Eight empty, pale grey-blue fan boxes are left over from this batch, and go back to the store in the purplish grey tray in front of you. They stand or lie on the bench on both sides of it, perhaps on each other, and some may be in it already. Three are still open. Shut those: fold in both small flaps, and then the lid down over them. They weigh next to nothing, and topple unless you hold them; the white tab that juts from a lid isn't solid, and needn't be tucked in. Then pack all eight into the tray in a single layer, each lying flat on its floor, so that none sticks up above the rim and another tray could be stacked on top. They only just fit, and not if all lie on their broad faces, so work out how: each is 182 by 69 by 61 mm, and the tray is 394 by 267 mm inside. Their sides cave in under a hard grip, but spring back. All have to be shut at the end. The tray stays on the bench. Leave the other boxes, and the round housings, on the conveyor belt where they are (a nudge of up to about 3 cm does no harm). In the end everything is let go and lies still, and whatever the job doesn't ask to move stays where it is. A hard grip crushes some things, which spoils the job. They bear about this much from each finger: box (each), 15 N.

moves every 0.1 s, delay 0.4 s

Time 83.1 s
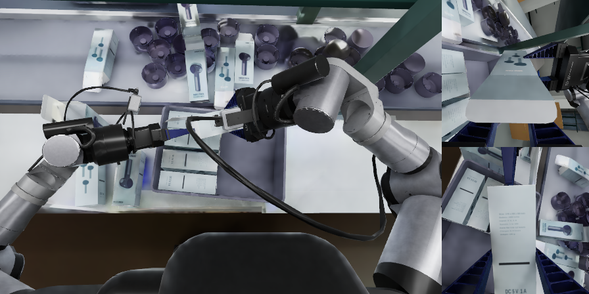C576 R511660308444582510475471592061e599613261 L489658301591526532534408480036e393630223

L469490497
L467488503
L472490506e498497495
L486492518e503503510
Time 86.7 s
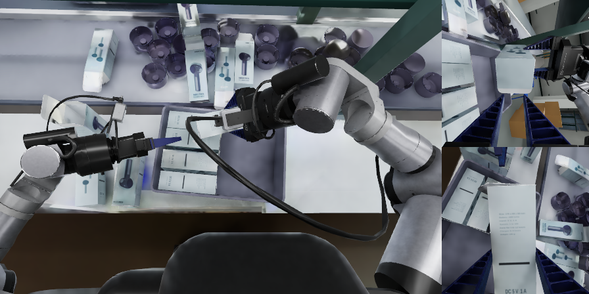C576 R511660308444582510475471592061e600611261 L481657295591526533534408480031e391629215

R515514506495507494500 L488516502497501509540
R515514504495507494500 L487515501497501509522
R522520503493510492500 L481522500495501514509
R516516503495507494500 L486515501497501510500
R515516502495507494500 L485515500497501510500
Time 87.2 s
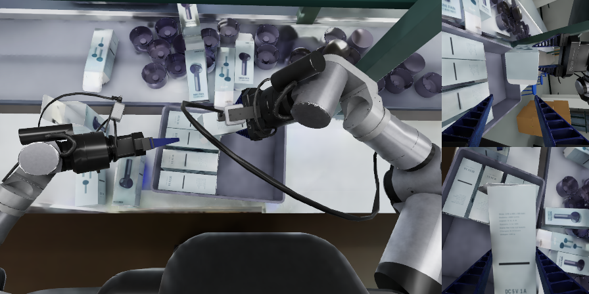C576 R516664309450586509481479596061e599611262 L477662296588537531544412482071e389625217

R522521502493510491500 L478522499495502514500
R516516501495507494500 L484514500496501509500
R514514501495508494500 L484513499496501510500
R520520501493511491500 L477519497495501515500
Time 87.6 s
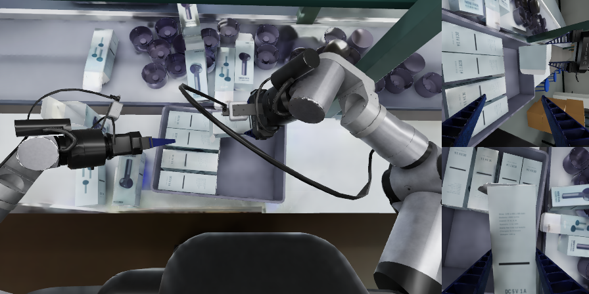C576 R523671311460591507492488599061e598611263 L471669296581552527556419486085e387619221

R514514500495507494500 L474519498495501517500
R503504500 L475519496495502516500
L476518496495501516500e502496511
L477518496494501517500
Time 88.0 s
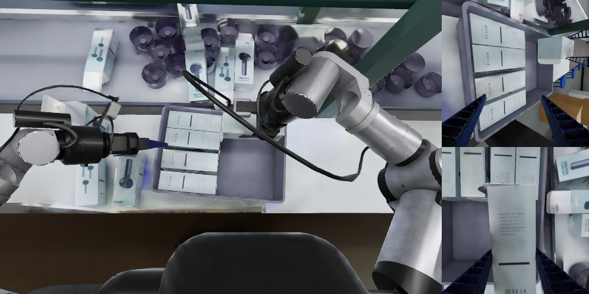C576 R531678311470595504505497600061e596611264 L463676295571567522570429490085e386614225

L480515495495501516500
L480515496495501516500
L480515494495501516500
L482514495496501516500
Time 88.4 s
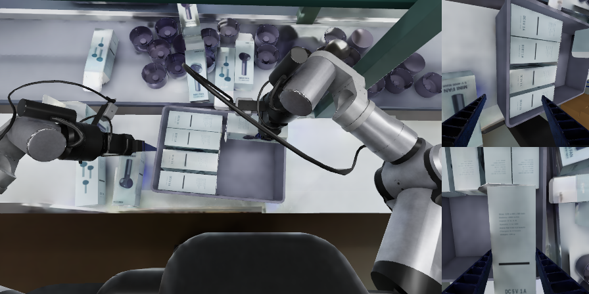C576 R534680311474596502509500600061e595611264 L452685293552584515585448493085e386610229

L490508496497501509500
L493506497497501507500
L489508497497500510500
L491508497498500510500
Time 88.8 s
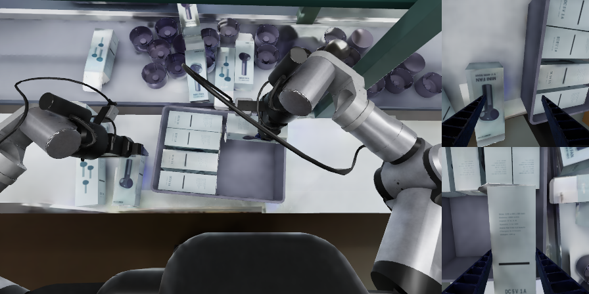C576 R534680311474596502509500600061e595611265 L444690292533594509594468495085e388610234

L495505498499500506500
L496504498498501504500
L494504498498500505500
L495504499499500505500
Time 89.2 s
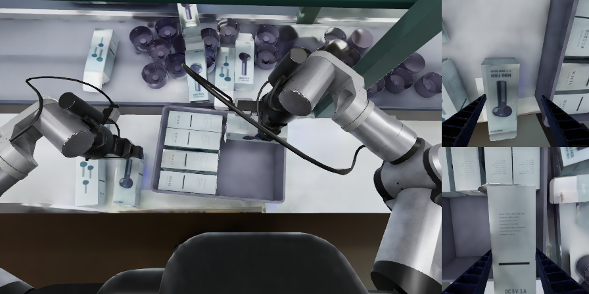C576 R533680311474596502509500600061e595611265 L438694290516599504599484496085e390611238

L496504498499500505500
L496504498499500505500
L497504498499501504500
L497503498499500504500
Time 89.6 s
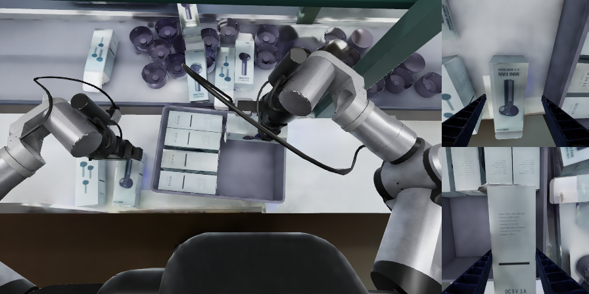C576 R533680311474596502509500600061e595611265 L436696289508600502600492496085e392612240

L498502499
hold
hold
hold
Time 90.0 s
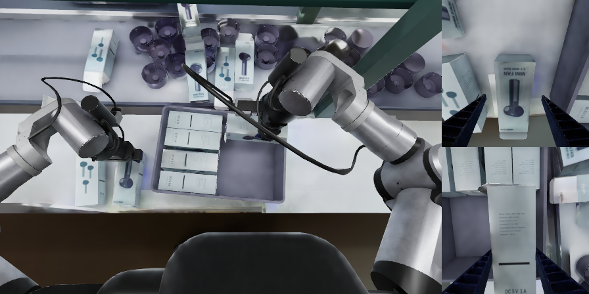C576 R533680311474596502509500600061e595611265 L434698288502600500600498495085e393613242

hold
R500515500 L500513500
R501530500 L501526500
R502524497 L501519498
R501523498 L500518499499501500495
R500531500 L500525501500501500495
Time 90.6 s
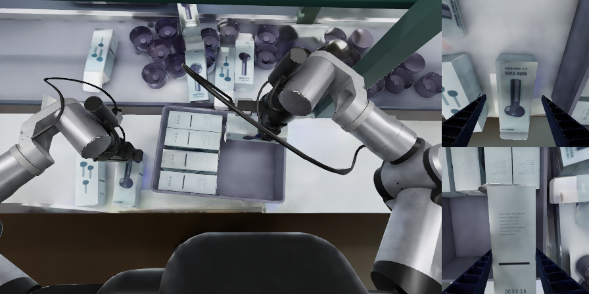C576 R533681312474596503509500600061e594612264 L433699289500600500600500496085e394613243

R501524496 L501519498499500500494
R501523497 L500506498500500500494
R500531500 L500500501501500500494
R502524497 L500500500500500500494
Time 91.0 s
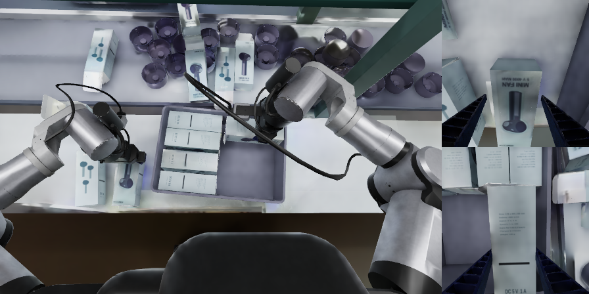C576 R533691312473596503509499600061e593616264 L434708289500600500600500495083e395618243

R502513498 L500500500500500500494
R500511500 L500500500500500500494
R501508498499500499514 L500500500500500500494
R501503498 L500500500500500500494
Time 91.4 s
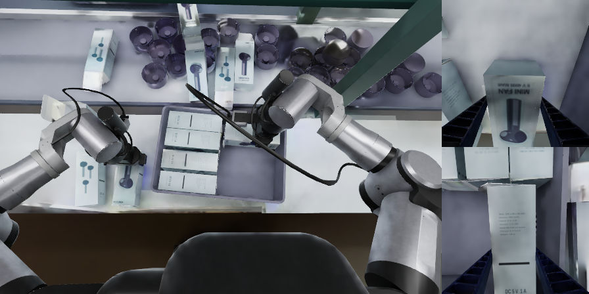C576 R533702312474596502509500600061e592621262 L434711288500600500600500495074e396620243

R500500499500500500496 L500500500500500500495
R500500499500500500494 L500500500500500500495
L500500500500500500507
hold
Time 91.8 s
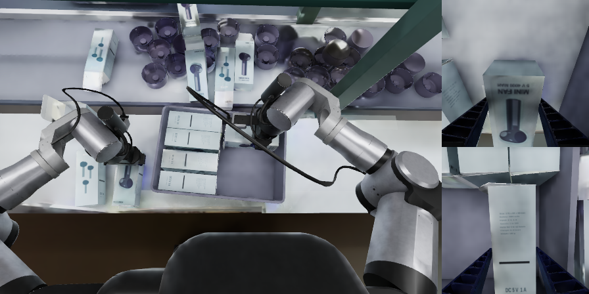C576 R534705312474597502509500600070e591623262 L434711288500600500600500495069e396620243

R501494499 L500486500
R501488499 L500472500
R500470500 L504455506505497494500
R500454501 L508446508509493488500
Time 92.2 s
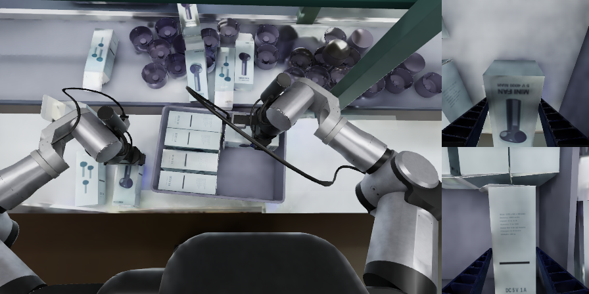C576 R533705311474597502509500600067e591622262 L434711288500600500600500495068e396619243

R492452501499506505509e507489501 L512448510510491486500
R486458497497512509509e507496498 L518453509510492486500e485479477
R484461495496514510505 L524459511511492486500e489485480
R485460496496514510500 L528464512511492486500
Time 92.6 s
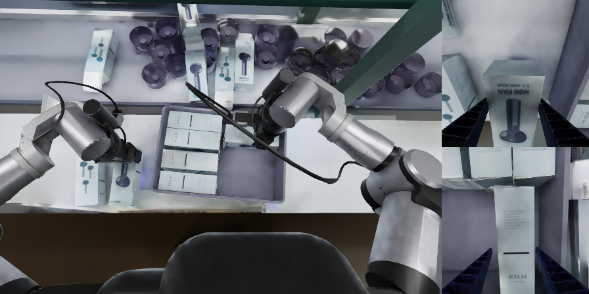C576 R534697311475597501509501600067e592619263 L435697289506600504600494499068e392613240

R485459496496514510500 L532469512510492486500
R486459497496514510500 L535473512510492486500
R486463497497512509500 L535480511509493487500
R488467497497511508500 L532485511508494489500
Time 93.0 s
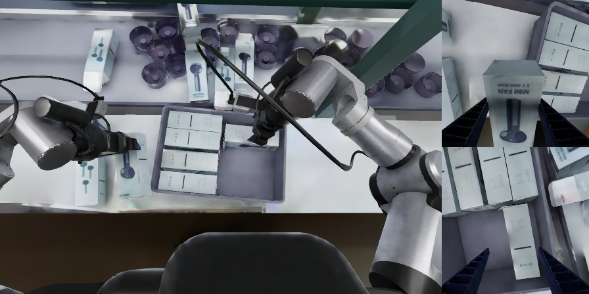C576 R529679309464593502526508596076e596615263 L444678294525594521596472509068e386603231

R490474498498509506500 L527490508506496491500
R491473498498509506500 L528491508506496491500
R489470496497510507500 L532492511507494489500
R490473498498509507500e501500499 L529493508506496490500e506527500
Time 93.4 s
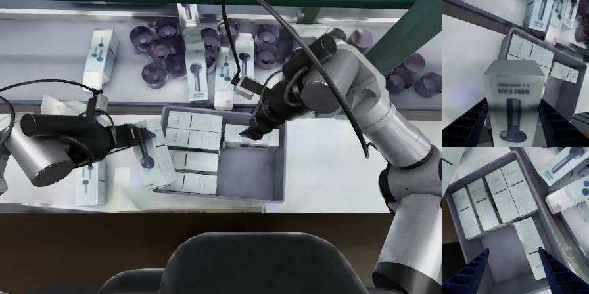C576 R523663308452588505544519588076e598612262 L457668299540584537587453515068e384602228

R495486499499504503500e499503500 L529496506506496490500e508533498
R498497499 L531495511508494489500
L527496507506496491500
L527497506506495490500
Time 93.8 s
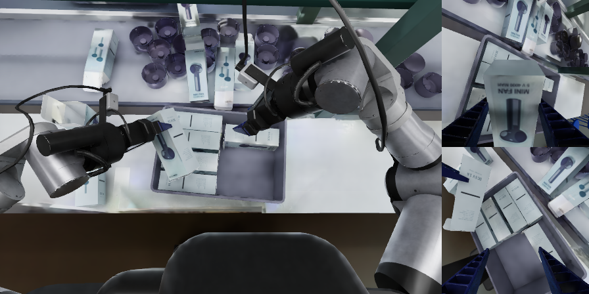C576 R519653307446584509554526580076e600610261 L468665303546575547579441517068e385608228

L530497509508494488500
L524499504505496491500
L518500504504496492500
L518499505505496491500
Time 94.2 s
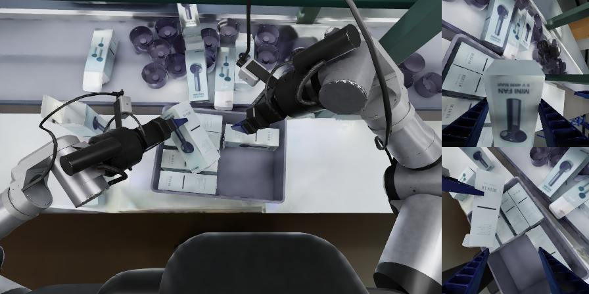C576 R518650306444582510556528578076e600611261 L481663308553561559567427515068e390623227

L516501503504496492500
L512500504504496494500
L510500503503497494500
L508500503503497494500
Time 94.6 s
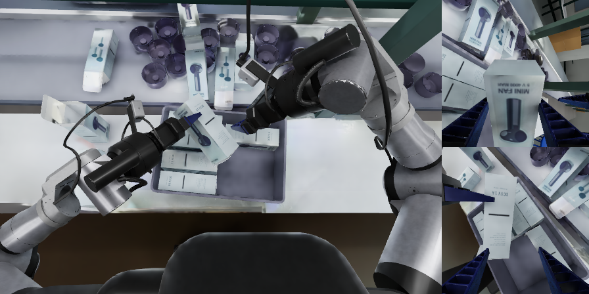C576 R518650306444582510556528578076e600611261 L490661311556547568555418512068e398637224

L505500502503497495500
L505500501502498496500
L505500502502498496500
L505500502502498496500
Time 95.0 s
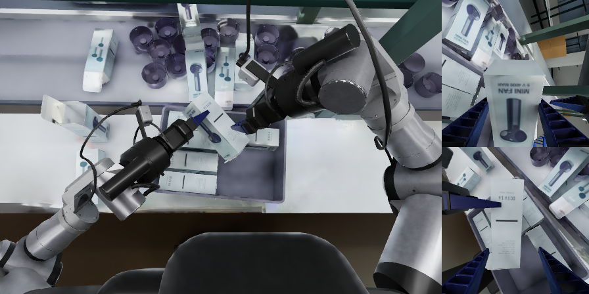C576 R518650306444582510556528578076e600611261 L495661312556538574547412509068e405646220

L505501502502498496500
L503500501
hold
hold
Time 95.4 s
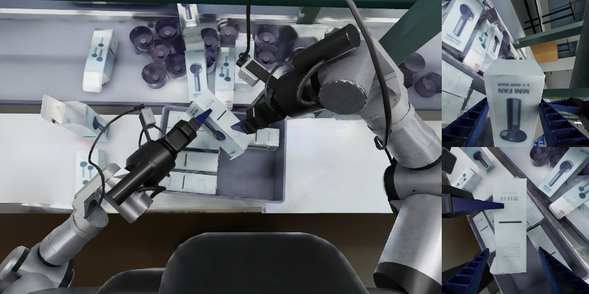C576 R518650306444582510556528578076e600611261 L497660313556531577541409507068e409650216

hold
hold
R493510501
R486521502501499500500
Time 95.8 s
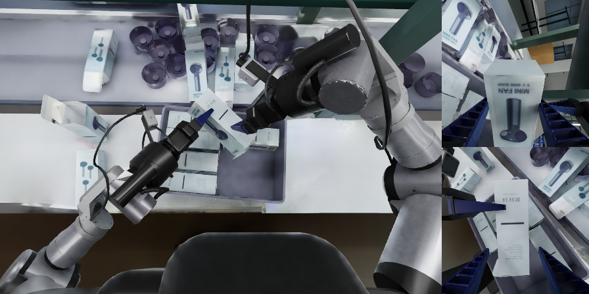C576 R518650306444582510556528578076e599611262 L498661313556529578538408506068e411652214

R483527500500499500495
R483526500499499500495
R490515500499499500494
R498506499500500500494
R501501500500500500494
R501501499500500499494
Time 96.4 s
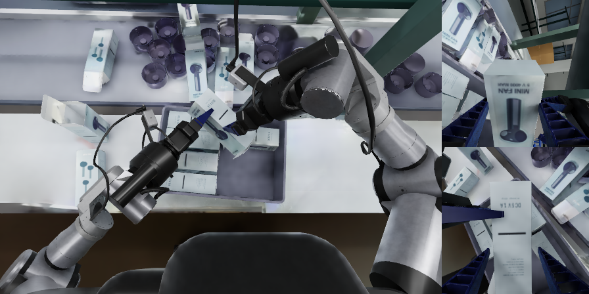C576 R513656308444582511555527579074e597614262 L498661313556529578538408506068e411652214

R501501499500500499494
R501501499500500500494
R501501500500500500494
R501501500500500500495
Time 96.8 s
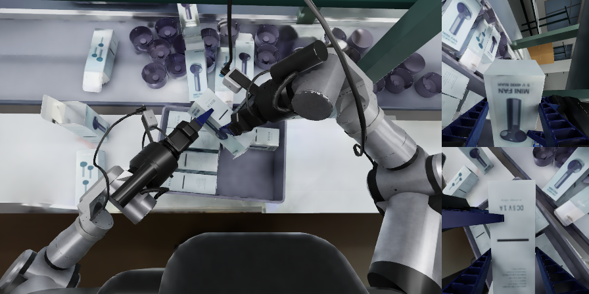C576 R510660308444582510555528579065e595616263 L498661313556529578538408506068e411652214

R501501500500500500495
R501501500500500500507
L500500501500500500517
L500500501500500500517
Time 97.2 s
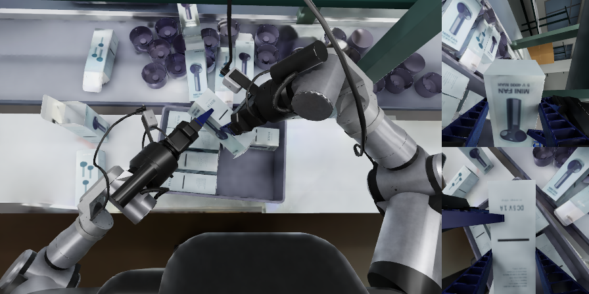C576 R510660308444582510555528579061e595616263 L498661313556529578538408506068e411652214

L500500500500500500510
hold
hold
hold
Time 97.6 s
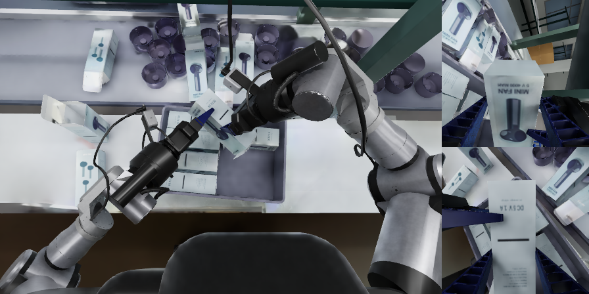C576 R510660308444582510555528579061e595616263 L498661313556529578538408506079e411652214

hold
L492496488
L483492477
L482491474
R507505492501496497500 L478497493495497501516
R515511484503491493500 L472503511490494501516
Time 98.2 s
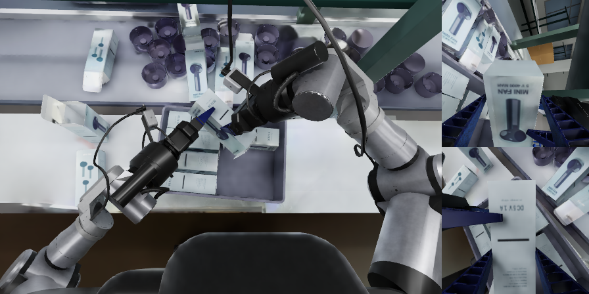C576 R511660308444582510555528579061e595616262 L498660313556529578538408506085e410651213

R517512481503491492500 L471503517491493502508
R517513478503491493500 L470504516491493503500
R518515475503489493500 L469505516489493503500
R516514476503490493500 L472504515491494502500
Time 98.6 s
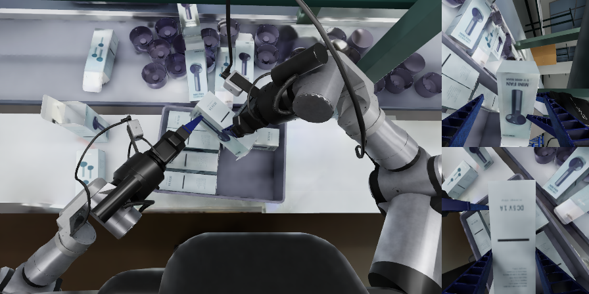C576 R512661306446584509552525582061e596616262 L489659307553533578538409513096e404647208

R515514476503491494500 L473503513491493502500e496493512
R515515472503489493500 L470505511489492503500e497493514
R514514473502490493500 L474502511491493502500
R513514474503489493500e506506491 L471503510490493503500
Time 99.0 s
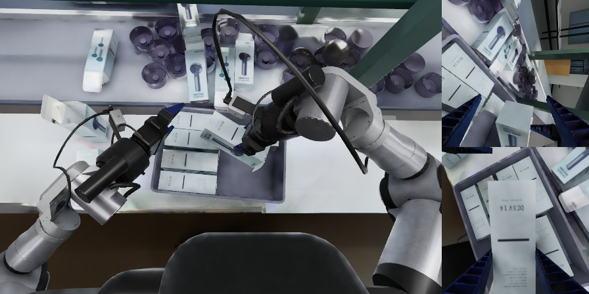C576 R520667297454589506542516589061e601616259 L477661313545547576539413530100e400642214

R515516473504487492500e506506491 L467504508487491503500
R509511479502491495500 L475500507491493502500
R510511482502490494500 L474500505491494503500
R514513480504486492500 L467503503487491503500
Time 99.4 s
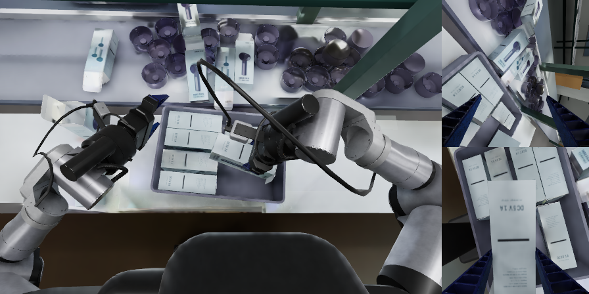C576 R526673286462593504529508595061e605616255 L466663317535559572537420547100e397638220

R509509485502491495500 L476499505492493502500
R503503494 L477499503491494502500
L468501500486492503500
L476497502492494502500e500493511
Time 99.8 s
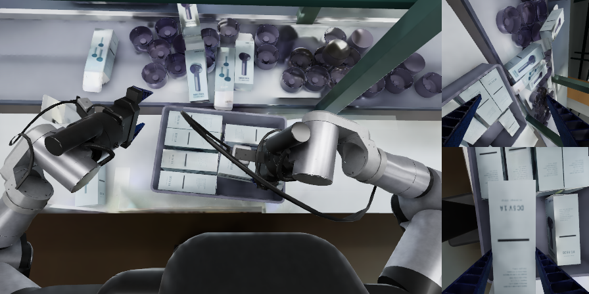C576 R530678278471596503513501599061e606618253 L455665319526572564534431564100e395632226

Re501493503 L477497501492493502500e501494510
Re501492503 L469500497487491502500
L476497501492494502500
L476497500491494501500
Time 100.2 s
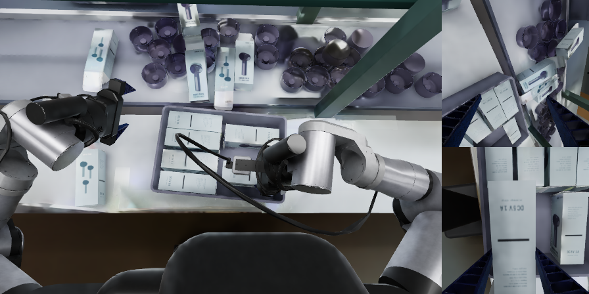C576 R532680275474596502508500600061e607618252 L445665320518582555530443576100e394626232

L469498496486492502500
L475497499491494502500
L477497499491494501500
L468497496487492501500e498473513
